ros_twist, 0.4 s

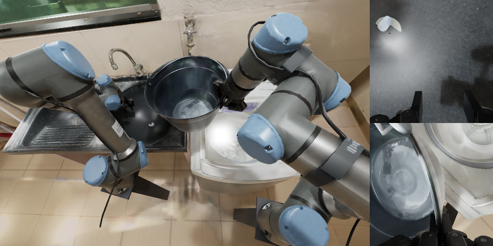R 315 -79 343, 13 30 -95, -51 -80 -32, 6. L 445 556 -43, 5 3 -100, -54 84 -1, 42. Camera -25 -95 819, 44 23 -87, 25 -96 -13

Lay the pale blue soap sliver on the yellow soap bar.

right_twist: {linear: {x: 0.000, y: 0.000, z: 0.000}, angular: {x: 0.00, y: 0.00, z: 0.00}}
right_gripper: {position: 0.000}
left_twist: {linear: {x: -0.009, y: -0.181, z: -0.163}, angular: {x: 0.02, y: -0.03, z: -0.65}}
left_gripper: {position: 0.040}
